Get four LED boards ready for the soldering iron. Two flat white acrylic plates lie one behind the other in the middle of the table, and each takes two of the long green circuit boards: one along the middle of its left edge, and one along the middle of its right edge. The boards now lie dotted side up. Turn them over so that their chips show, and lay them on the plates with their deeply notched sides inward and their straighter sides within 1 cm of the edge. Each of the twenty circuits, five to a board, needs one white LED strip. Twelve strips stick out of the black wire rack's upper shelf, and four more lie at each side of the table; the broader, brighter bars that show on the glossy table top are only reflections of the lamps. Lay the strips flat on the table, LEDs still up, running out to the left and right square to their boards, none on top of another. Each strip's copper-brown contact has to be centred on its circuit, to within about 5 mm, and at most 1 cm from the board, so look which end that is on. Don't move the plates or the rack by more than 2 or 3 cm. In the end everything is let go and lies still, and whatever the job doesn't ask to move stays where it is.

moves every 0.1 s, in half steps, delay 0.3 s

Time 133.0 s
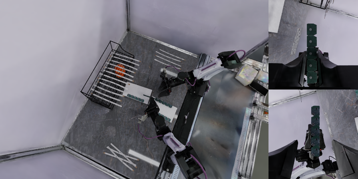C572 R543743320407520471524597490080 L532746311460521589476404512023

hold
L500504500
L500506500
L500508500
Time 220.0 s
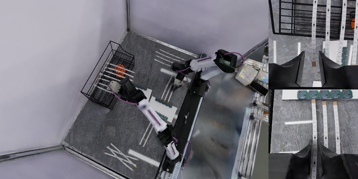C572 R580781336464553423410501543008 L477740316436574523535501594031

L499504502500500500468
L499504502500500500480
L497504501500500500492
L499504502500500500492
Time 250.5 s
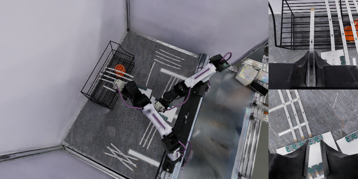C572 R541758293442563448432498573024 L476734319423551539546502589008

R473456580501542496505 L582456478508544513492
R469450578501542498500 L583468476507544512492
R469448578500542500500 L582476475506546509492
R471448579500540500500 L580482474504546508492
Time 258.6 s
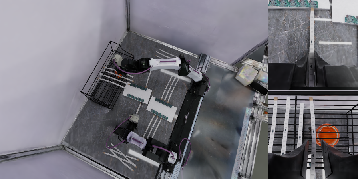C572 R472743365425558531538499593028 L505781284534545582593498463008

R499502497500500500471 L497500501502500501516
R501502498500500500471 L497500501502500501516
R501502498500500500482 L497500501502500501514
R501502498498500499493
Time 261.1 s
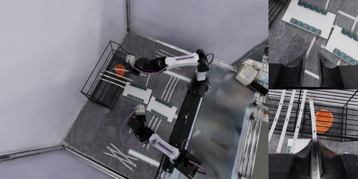C572 R494735359418553523526497597008 L512756294499548587600494504026

R576448452501460520493 L474428514502446508500
R578460456502458516493 L474420514501444510500
R579470461501456513493 L470410516502444511500
R577478465499458512493 L467404517504444512500
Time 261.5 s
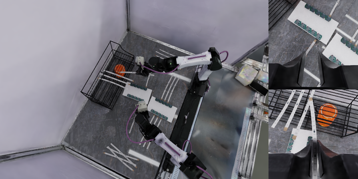C572 R507731354414549511511498599008 L514751297484551584597494522027

R578484470501456510493 L466404515506444513500
R580490474501456510493 L464408514505442511500
R578492473502456508493 L464410514505444511500
R582500471500456507493 L454416522505444511500
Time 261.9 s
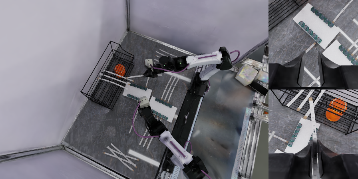C572 R520731349412548494492499600008 L515745301470554578592495539027

R583508469501456506493 L443430527503442509500
R583520469501456503493 L439444529502444508500
R583530469499456502493 L433448535502444508500
R583536469500456500493 L426444539502446511500
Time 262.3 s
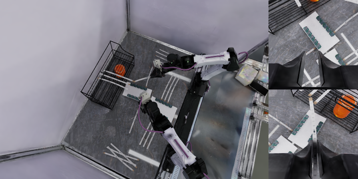C572 R532732347414546478475498597008 L514735306455554572583496555027

R583540469500456500493 L422442544504446512500
R582544468500456500493 L417448545504450512500
R582548468499456502493 L416454543505452511500
R583552466497456501493 L413456543505454511500
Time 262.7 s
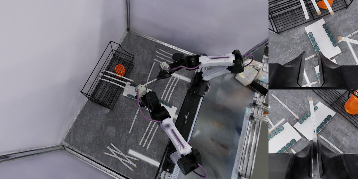C572 R544738345419546464459499591008 L508733314443556560572498570027

R561534471497466501493 L434458523505462511500
R558534471499466502493 L436462517504466512500
R561540471499466502493 L432464512502468511500
R574558472497462501493 L418460525504468512500
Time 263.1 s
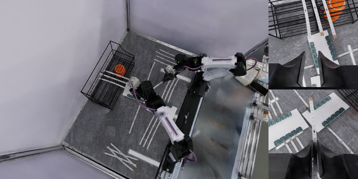C572 R555746343426547452445499583008 L498732324434557550560499580027

R563544475496468499493 L430464518506472513500
R562542472496466502493 L429476505502476511500
R565542471496464502493 L426478499502478511500
R576554469496462499493 L412470509506478513500
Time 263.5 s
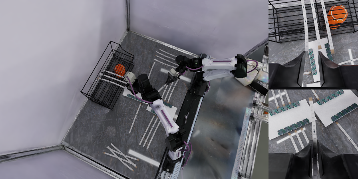C572 R563754341433548443435499576008 L492732331431557545554500584027

R564542473496470499493 L426468503506480513500
R564540468493468500493 L431476502504484512500
R563540470493468500493 L437474501504486512500
R562542472491470499493 L435470504506488513500
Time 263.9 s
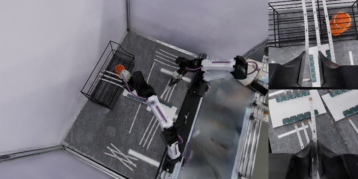C572 R570761339441549436426498567008 L484734334429557541550500586027

R561538471491472499493 L436472503504488512500
R553528471491474499493 L443472498502490511500
R538512475490482501493 L457466495502492511500
R533508476488484499493 L464466493502492511500
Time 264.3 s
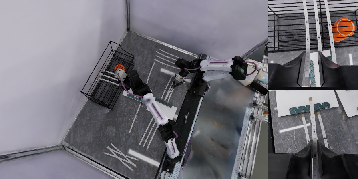C572 R577769338449550430419498558008 L478737337428557540548500588027

R532506478488486499493 L467464492502492511500
R534508477488488497493 L463462494504492512500
R534508477488488497493 L461466493504492512500
R532506478486490496493 L461470491501492513500
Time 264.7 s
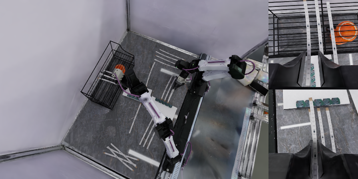C572 R581772337454551427414497552008 L475738338428557539548500588027

R530506477486490496493 L461468493501492513500
R530504477485492497493 L461464493503492514500
R524498478485492497493 L467462492504492512500
R521494480485496497493 L470462487504492512500
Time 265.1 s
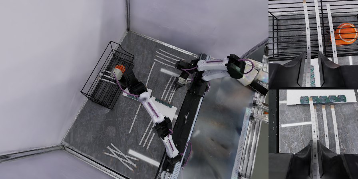C572 R584775336457552426412496548008 L473739339428557539548499588027

R516490480485496497493 L472460488504492512500
R515488481485498497493 L472460488503490514500
R515488481485498497493 L472460488503490514500
R515488481484498494493 L472460488503490514500
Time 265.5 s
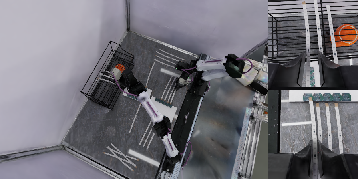C572 R585776336459552425411496545008 L472739340428557540548499588027

R512490482486500496493 L476464486502490511500
R509492487491500496493 L480474487501492510500
R506496492494500498493 L487484491500494507500
R502498497 L493494496
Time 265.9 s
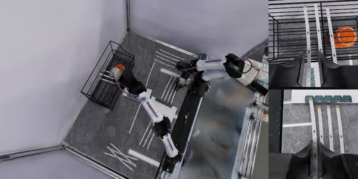C572 R586776335460550423411498545008 L470737340427555540547499588027

L499494502
L501496503
L502496504
L502498504
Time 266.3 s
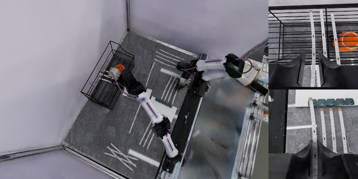C572 R587775333461547421410500545008 L468735338424553536544502590027

L503500502
L503500502
L504502501
L506504499
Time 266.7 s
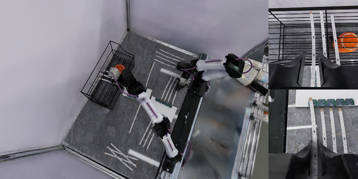C572 R587775333461547421410500545008 L468734338423552537544501590027

L504504501
L504502501
L504496501
L504496501
R504504512500504500493 L498504503
